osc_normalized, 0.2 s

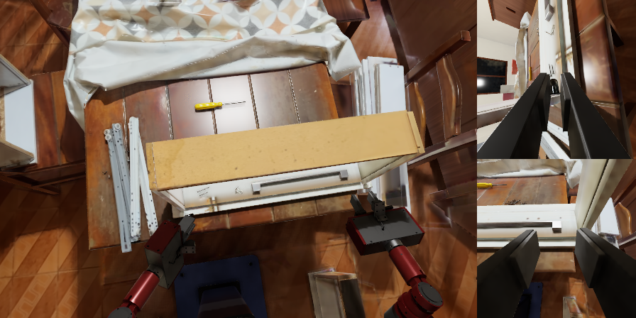R 325 -400 113, 81 2 -59, 2 -100 0, 38. L 336 62 80, 67 -54 -51, -58 6 -81, 10. Camera 260 8 984, 24 -11 -96, -16 -98 7

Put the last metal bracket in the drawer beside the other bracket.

[0.000, 0.000, 0.000, 0.000, 0.000, 0.000, 0.06, 0.102, -0.323, -0.053, 0.231, -0.022, -0.245, 1.00]
